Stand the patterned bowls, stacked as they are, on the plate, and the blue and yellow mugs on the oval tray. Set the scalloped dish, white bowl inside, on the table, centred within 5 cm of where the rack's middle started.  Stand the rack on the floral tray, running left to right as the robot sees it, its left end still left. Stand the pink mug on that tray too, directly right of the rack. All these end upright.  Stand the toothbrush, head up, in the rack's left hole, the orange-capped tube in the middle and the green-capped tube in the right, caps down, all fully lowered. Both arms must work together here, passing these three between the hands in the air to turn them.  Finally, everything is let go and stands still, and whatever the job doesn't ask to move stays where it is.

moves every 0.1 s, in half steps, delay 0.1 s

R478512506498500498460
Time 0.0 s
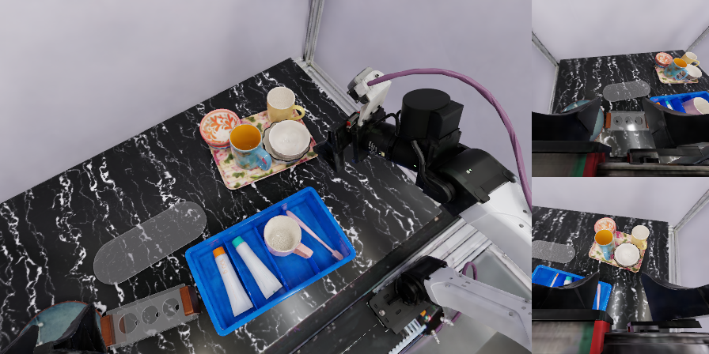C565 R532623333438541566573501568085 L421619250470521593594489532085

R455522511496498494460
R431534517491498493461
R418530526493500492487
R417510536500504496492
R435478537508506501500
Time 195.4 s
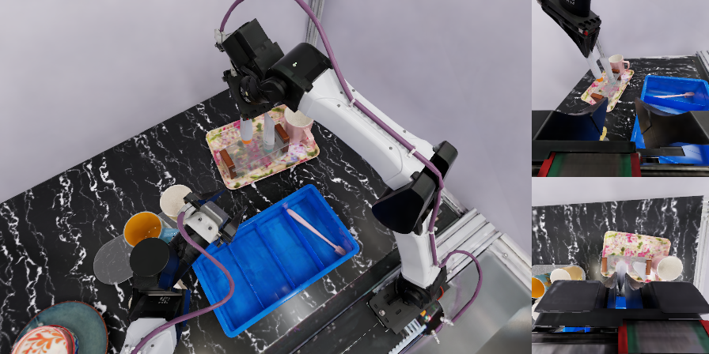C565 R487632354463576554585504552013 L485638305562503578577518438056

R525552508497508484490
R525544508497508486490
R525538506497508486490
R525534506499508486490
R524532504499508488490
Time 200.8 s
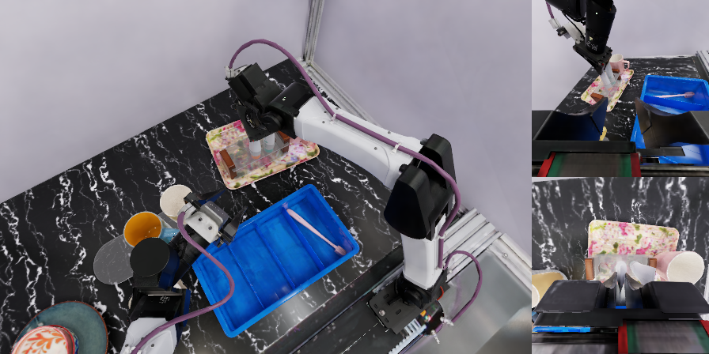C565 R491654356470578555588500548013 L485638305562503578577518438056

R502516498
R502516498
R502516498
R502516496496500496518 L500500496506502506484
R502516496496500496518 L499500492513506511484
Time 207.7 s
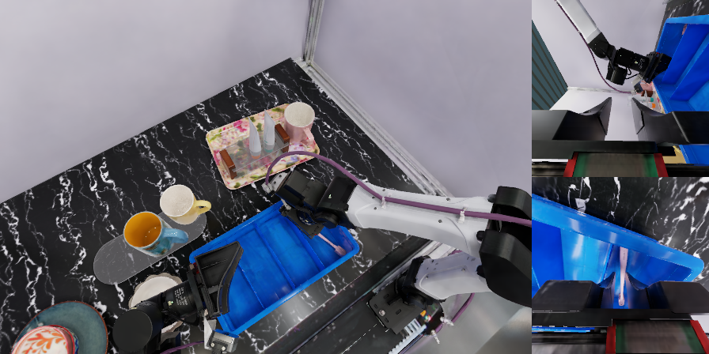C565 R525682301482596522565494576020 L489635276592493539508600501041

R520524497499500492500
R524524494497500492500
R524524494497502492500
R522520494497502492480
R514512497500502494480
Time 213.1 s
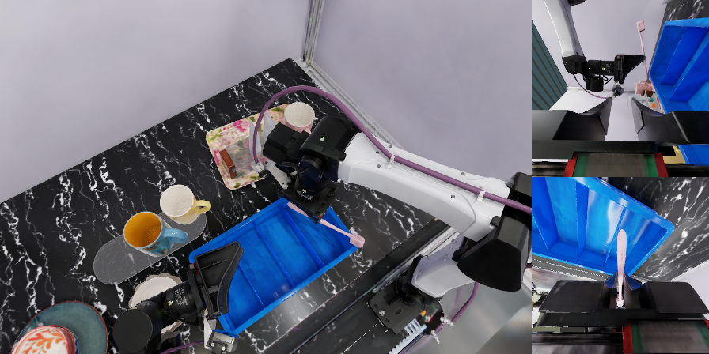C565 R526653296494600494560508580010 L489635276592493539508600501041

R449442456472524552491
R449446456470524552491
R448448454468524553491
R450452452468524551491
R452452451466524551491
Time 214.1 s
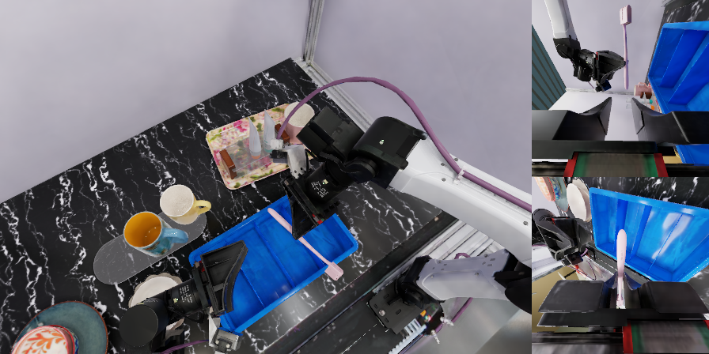C565 R513638284444580476561559553010 L492636277592493538507600500041

R481480485490506521491 L518490529
R485484487489504517491 L518492529
R487482487491502517491 L520492527
R489484487491502517491 L520492525
R489484487493502517491 L520490525
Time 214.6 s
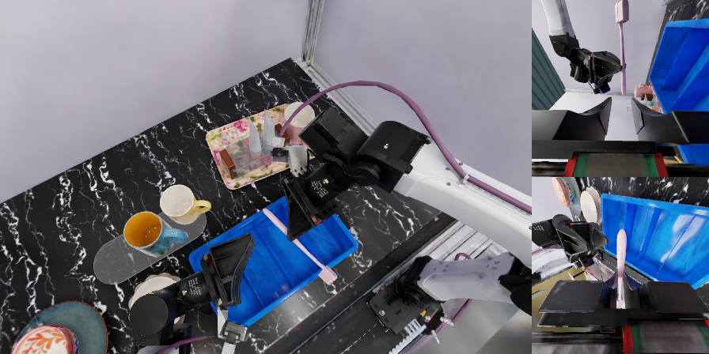C565 R510636283439575475559565548010 L495636280592493538507600500041

R493486486493502515491 L518488525
R493486488495502514491 L516490521
R493488488495500512491 L509490517
R495490488495500510491 L507490514
R495490490497500510491 L507490514
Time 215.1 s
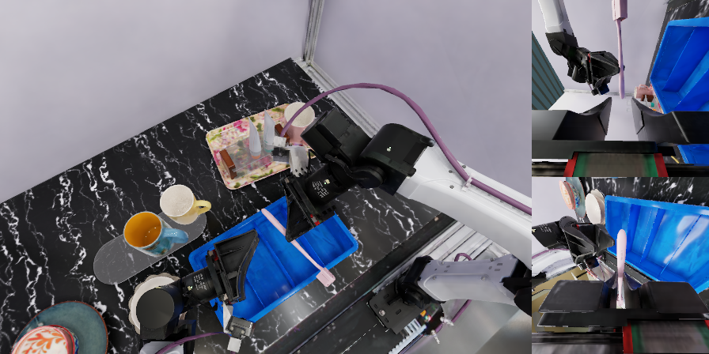C565 R509635283436573475558567546010 L497636282592493539507600499041

R497492490497500510491 L507490512
R497492492497500508491 L507488512
R498492494498498506491 L507490510
R496496500 L505494508
L500498504
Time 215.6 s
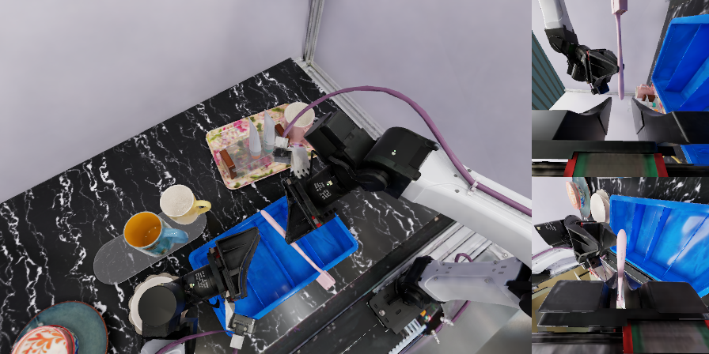C565 R509634281433570473555570545010 L498635283592493539507600500041

hold
hold
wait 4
L517498511
L528496520498502500500
L530498522
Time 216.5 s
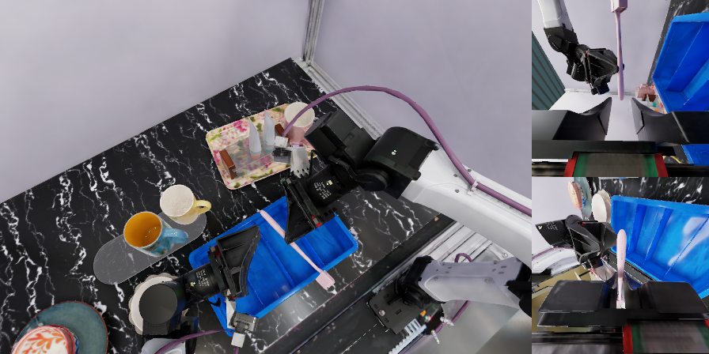C565 R509634281433569473555571545010 L499634284592493539507600501041

L526502520
L519506519496496498500
L518506521496496498500
L517502519
L515500517
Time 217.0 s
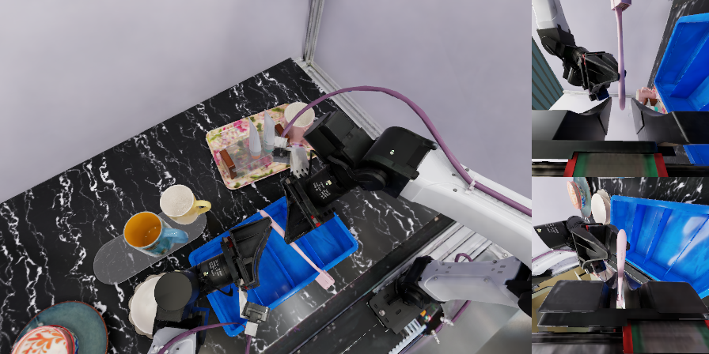C565 R509634282433569473555571545010 L504634288592493539508600500041

L509500511
L509500511
L511502511
L513500513
L509502509
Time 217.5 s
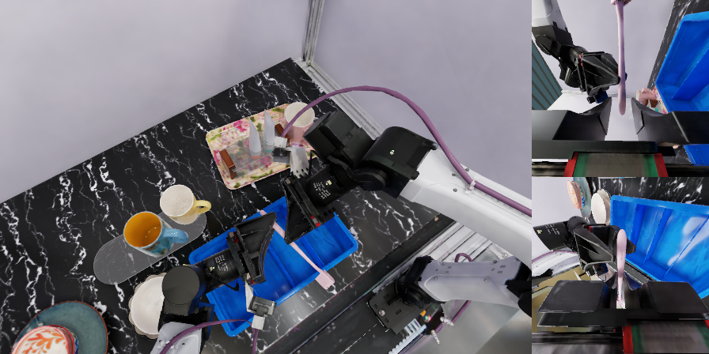C565 R509634282433569473555571545010 L507634290592493539508600499041

L504502506
hold
hold
L500500502498500500460
L500500502498500500460
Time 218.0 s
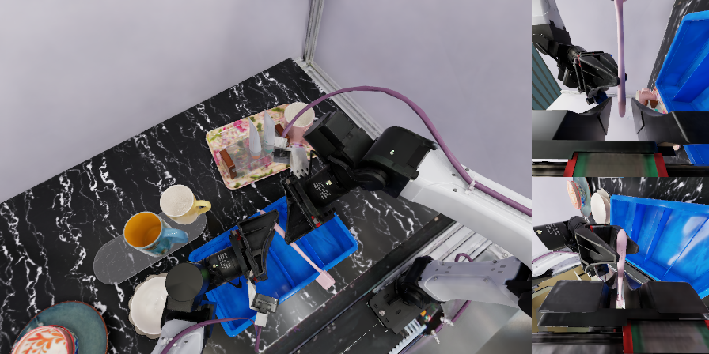C565 R509634281433569473555571545010 L507634291591493540508600499033

L500500500500500500475
L500496500500500500489
L500496500500500500489
L500498500500500500489
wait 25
R500500498500500500531
R500500498500500500531
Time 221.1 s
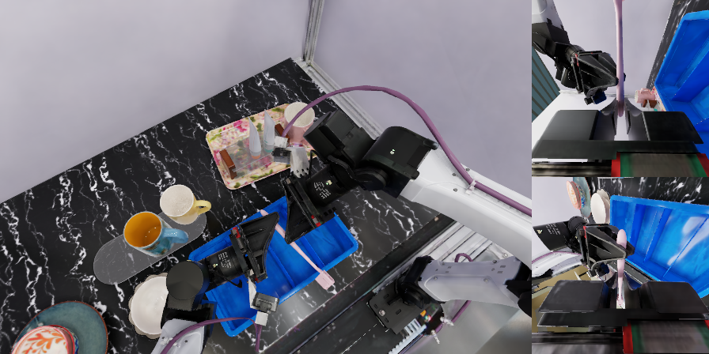C565 R509634282433569473555570545011 L507634291591494540508600498012

R500500500500500500527
hold
hold
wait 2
R513482507
R525466518
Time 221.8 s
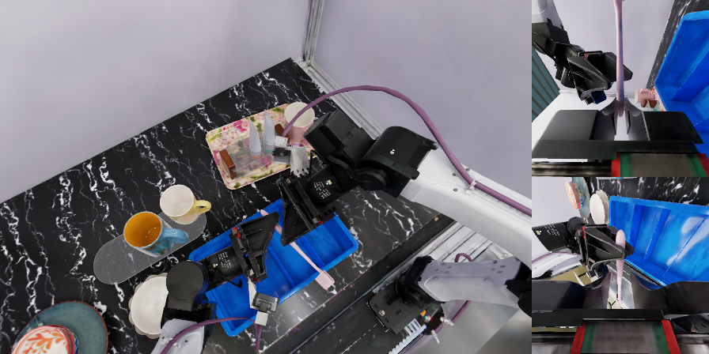C565 R509634282434570474556570545040 L507634291591494540508600498012

R539446533502500502500
R549440534502498504500
R548452522
R539470509510492505500 L500498504494500496490
R528482502523492508500 L501500508487502493490
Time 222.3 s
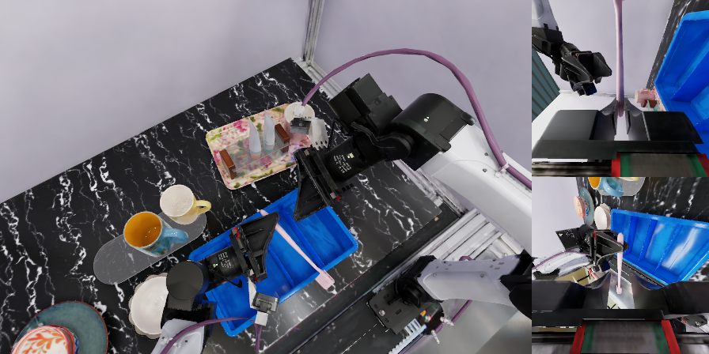C565 R515624291431569481556569547040 L507634291591494540508600497012

R520488502535494515500 L499500518475502486490
R521484508546498519500 L498502526464504481490
R517488517550500520500 L498510532454504479490
R512492529552502520500 L499524534448506478490
R509498537552502520500 L495538538442506478490
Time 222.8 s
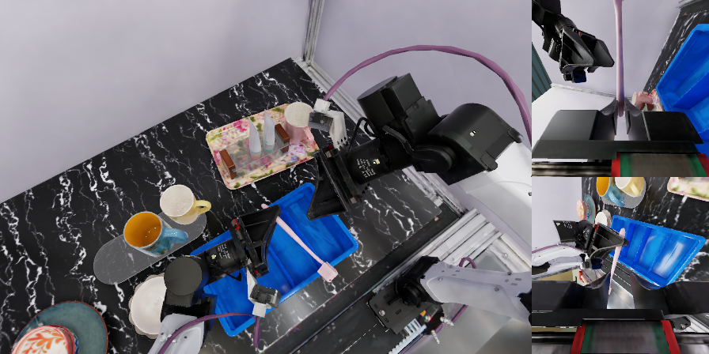C565 R519619291425565493548563561040 L508630294591490539517597485012

R507498540554504520500 L493548539438506477490
R505494540556504522500 L489550541436504477490
R505488540558504522500 L487548541436504477490
R501488542558504522500 L487546541436504477490
R499488544558504522500 L487548541434504477490
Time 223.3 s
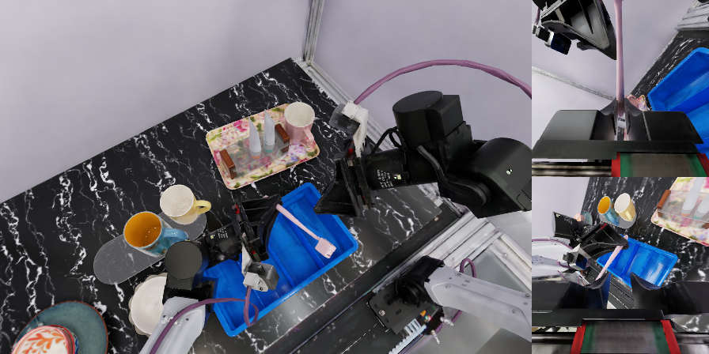C565 R522618295417555512543548577040 L509630299591488539529586458012

R491492545558504522500 L487550539434504477490
R488492547558504524500 L487552539434504477490
R482490548558506524500 L487552539434504477490
R478488548560506526500 L485552541434504477490
R475486546560506526500 L485550539434504479490
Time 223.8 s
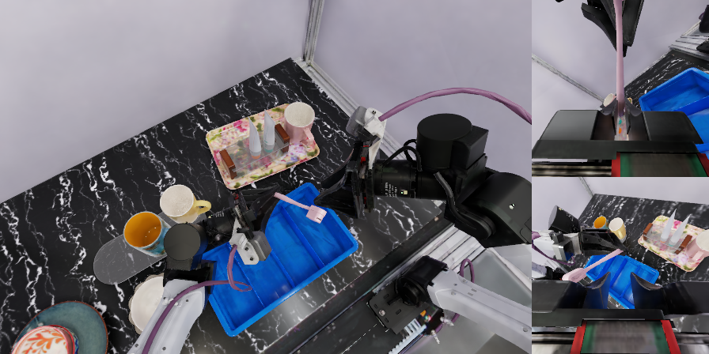C565 R522618300412539527540529587040 L509631305591487539538565434012

R475482540556504524500 L485550537438504481490
R480478534546504521500 L486550529449504484490
R484476531537504517500 L488550527453502486490
R488482525531504514500 L488552525455502487490
R489488519529504512500 L486548529455502487490
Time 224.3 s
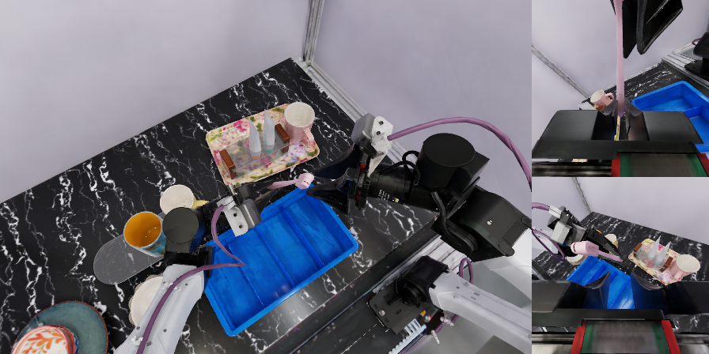C565 R519617304409522535538512592040 L508632310591487540541541419012

R491494513521504508500 L484544529459502487490
R493494511517504507500 L484546527461502489490
R495494510512504505500 L484548521469500492490
R497500508508502505500 L485546515476500496490
R496504506506502504500 L487544513482498499490
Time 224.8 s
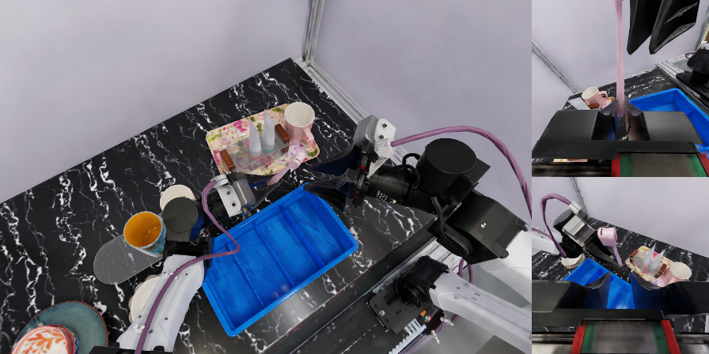C565 R518615306409516537539506592040 L508633313591487540542524412012

R498506506506502504500 L487540513486498499490
R498504504 L485540513488498501490
L485538513490498501490
R498494502 L487536511492498501490
L490526507494498500490
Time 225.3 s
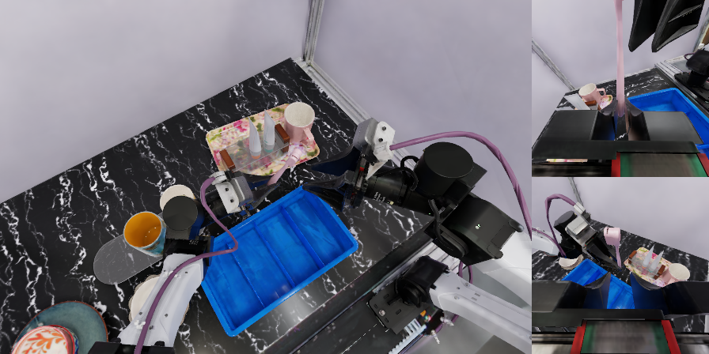C565 R518616306409514539539504592040 L507636314591488541542519412012

L498510502
hold
R500504500 L502496498
R500504498 L502496498
R500504500 L502496498
R500504500 L502494498
R502504500 L502496500
R502504500 L502496498
L502496498
R502504500 L502496500
R500504500 L502496498
R502504500 L502496500
R500504498 L502496500
L502496498
R500504498 L502496498
R502504500 L502496500
L502496500
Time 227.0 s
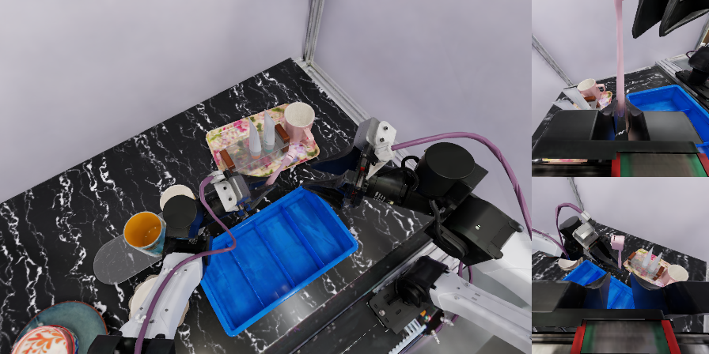C565 R518616306409513539540503592040 L506639314590490542543517411012

L502496500
L502496500
L502496500
L502496500
R484508505
R469516510500502498500
R453520518
R444518526
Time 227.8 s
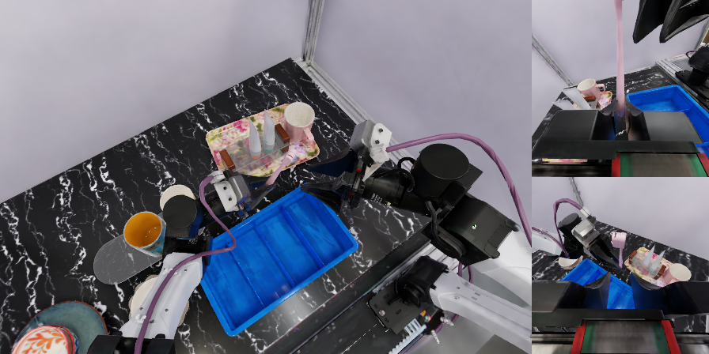C565 R516618306409515538539504592040 L506639314590490542543517411012

R446512532504506504500
R454500532507506508500
R462488525507506510500
R467476521509504511500
R471478518507504512500
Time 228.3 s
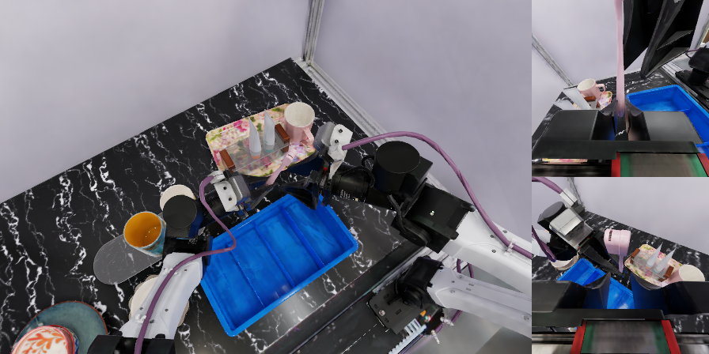C565 R507626310410520537539504592040 L506639314590490542543517411012

R473478516507504512500
R475478514507504512500
R477478512505504510500
R477480512505502510500
R477482512503502510500
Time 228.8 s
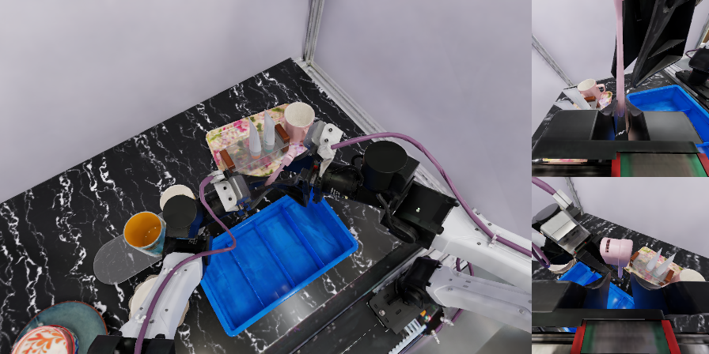C565 R504627312410519538539503592040 L506639314590490542543517411012

R481478509505502510500
R484474507505502510500
R488470505505502510500
R488472505505502510500
R490472505503502510500
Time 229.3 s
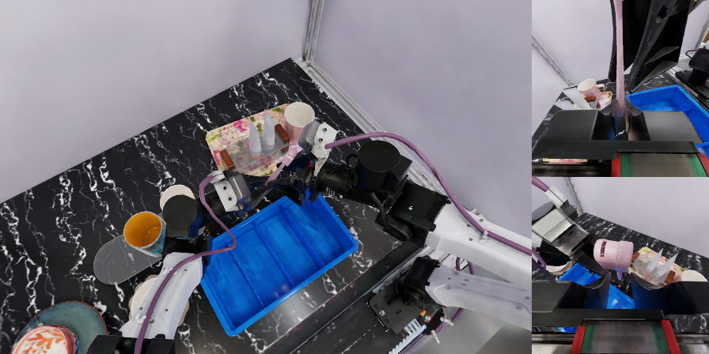C565 R503628312410519538540503592040 L506639314590490542543517411012

R490472505503502510460
R492476503503502508460
R494478502502502506475
R494480504504502506493
R496480504504502506493
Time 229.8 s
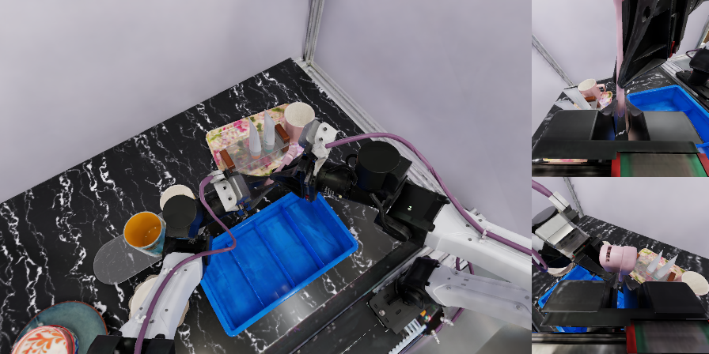C565 R502627312409517539540504592008 L506639315590489542543517412012

R496480504502502506493
R496482504
R496482504
R496484502
R498484502
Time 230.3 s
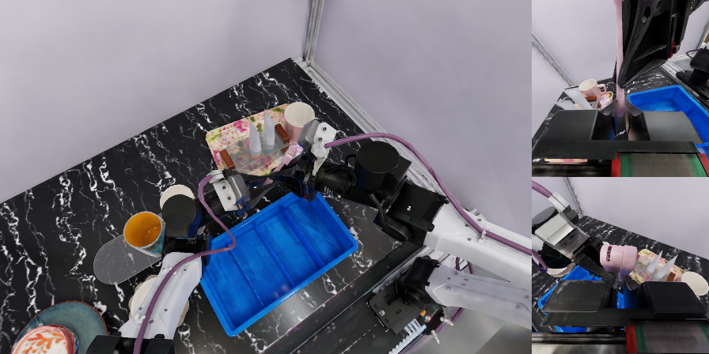C565 R501626313410517539540504591008 L506639315590489542544517412012

R498484502
R500486502 L502504498
R500488502 L502504498
R500490502 L502506498
R500490502 L502506498
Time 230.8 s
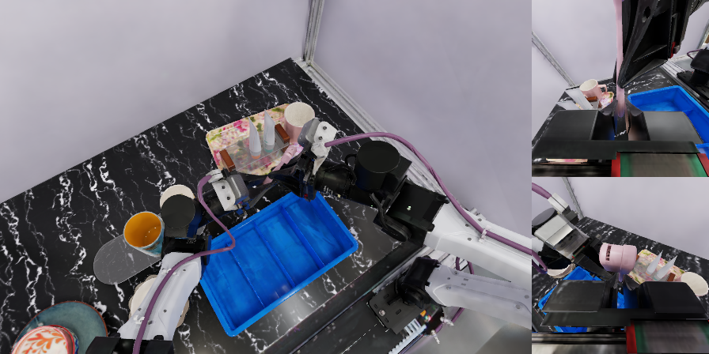C565 R501626313410516540541504591008 L505638315590489543544518412012

R500490502 L502506498
R500492502 L502506498
R500492500 L502506498
R500492500 L502508498
R500492500 L502508498
R500494500 L502508498
R500492500 L502508498
R500494500 L502508498
R500494500 L502508498
R500494500 L502508498
R500494500 L502508498
R500494498 L502508498
R498494498 L502508498
R500494498 L502508498
R500494500 L502508498
R500494500 L502508498
R500494498 L502508498498502500529
R498494498 L502508498498502500529
R500496498 L502508498498502500526
R504532496497498488493 L494504504
R504548500495500484493 L494506504
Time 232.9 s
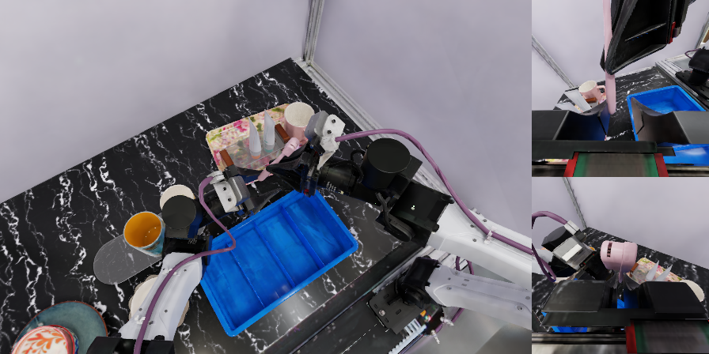C565 R500618313409508540540504592008 L506638314590489541543519412041

R504548498495500484493 L494506504
R504548500495500484493 L494506504
R506546500493500484493 L478502496
R506546502493500486493 L459500485
R506542502493502486493 L438492471498492502500
R504530502495502492493 L413474464502486502500
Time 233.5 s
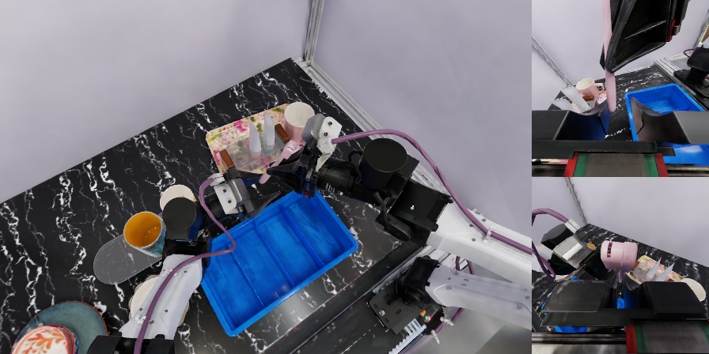C565 R500621312408512538539503592008 L505642313591491541542515411041

R504516502 L424452472508486501500
R495516514496508496493 L443432484514476503500
R486518525494514496493 L462432495515466507500
R470524548491526493493 L466448497509456507500
R459520565491534493493 L462452505507448510500
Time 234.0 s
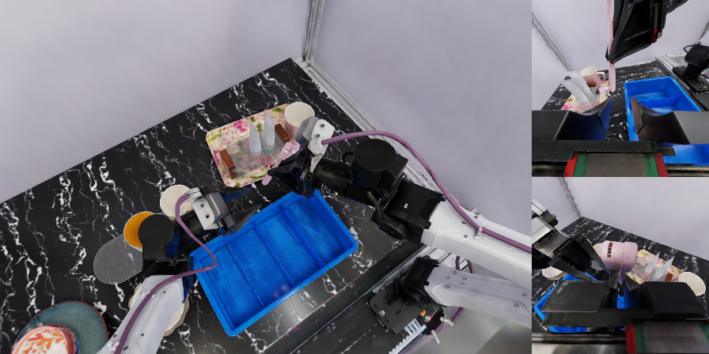C565 R501628315412519543544503590008 L495642306586494550550512414041

R462494553496528500493 L467458513509456507500
R462480561498534504493 L467464515507454508500
R461476567498538504493 L465468515505452508500
R458470559498532506493 L467470511505458508500
R457482563496534504493 L465460509507456508500
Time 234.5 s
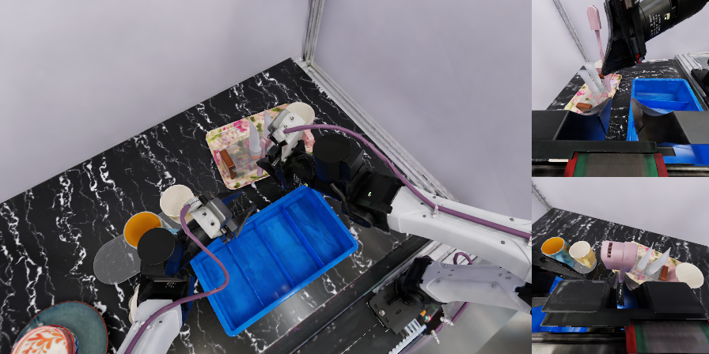C565 R494636326423529557560501580008 L491640305573500568567513427041

R461490565494538502493 L463456509507454510500
R464484555494532504493 L464462507507460508500
R460494559494536502493 L468462506507464508500
R464502559492538501493 L469462508508468505500
R466496553494534502493 L471466508508474505500
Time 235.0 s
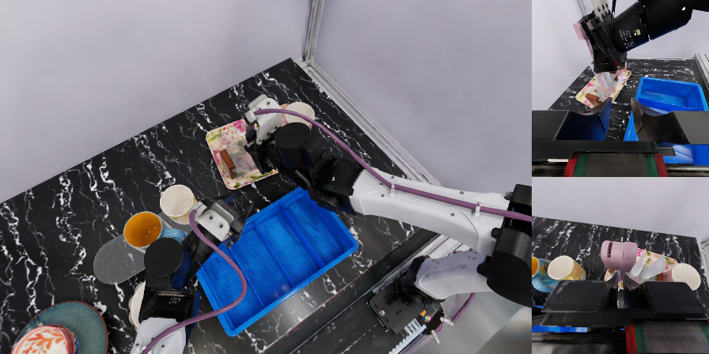C565 R488639338438534570575500566008 L489639305560504580579514440041

R467500547492530501493 L474464506510480503500
R477500538494528500493 L480462505510486503500
R475494536494526502493 L484460505512488503500
R476496530494522504493 L486456503512490503500
R481494517496516504493 L488454503514492503500
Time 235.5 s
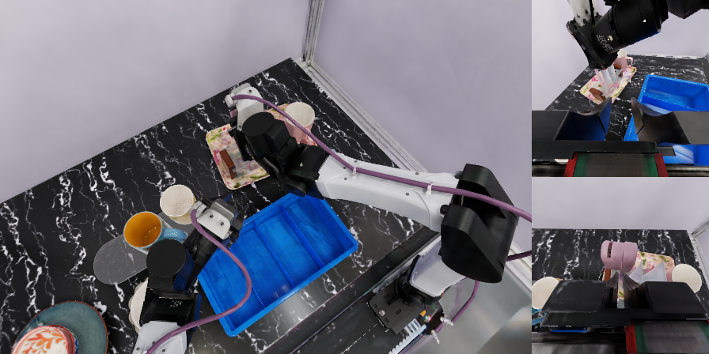C565 R483643348452538579585498553008 L487640305554507584583514446041

R487494509496512506493 L490458503512494501500
R488494503498508506493 L492470503510496501500
R486494501499506508493 L496488504
R484498501499504508493 L498494504
R482500501499504508493 L500496504
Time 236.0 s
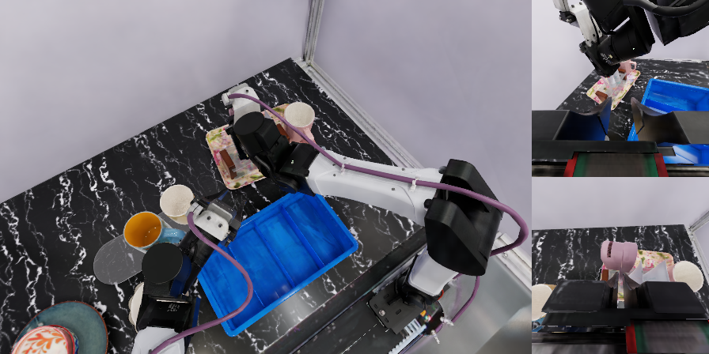C565 R483646350457540581588497548008 L485635305551503586584518449041

R482500501501504508493 L500496502
R482494501501504510493 L500496502
R482486501503502512493
R482480499503502512493
R482480499503502512493
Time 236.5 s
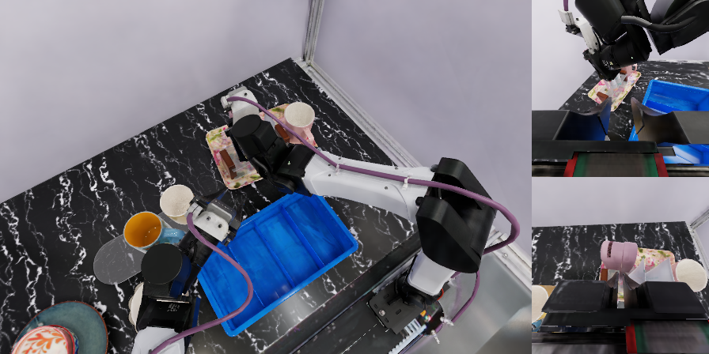C565 R483648350458541581588496547008 L485634306551502586584519450041

R484484499501502510493 L502504502
R484484499501502510493 L502504502
R486484499501502510493 L500504502
R488484501501500508493 L500504502
R490484503502500506493 L500504502
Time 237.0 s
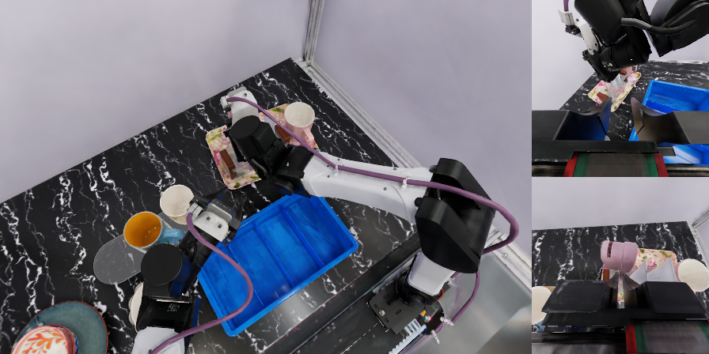C565 R482648350458541581588499547008 L485634306551501586584519450041

R494486504 L500504502
R496492502 L500504502
L500504502
L500504502
L500504502
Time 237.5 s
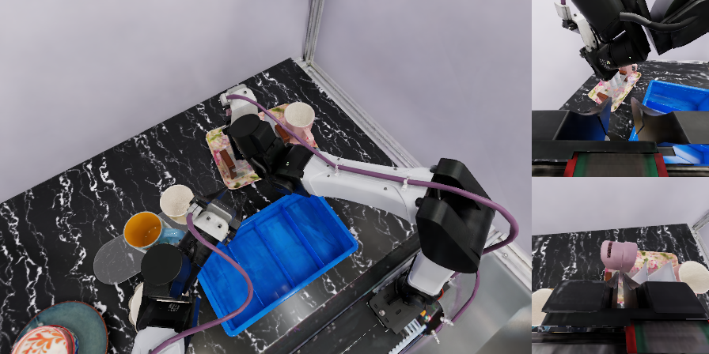C565 R481646350457538582589500546008 L485634306551501586584519450041

hold
hold
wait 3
R502508502
R504518504
R506528506
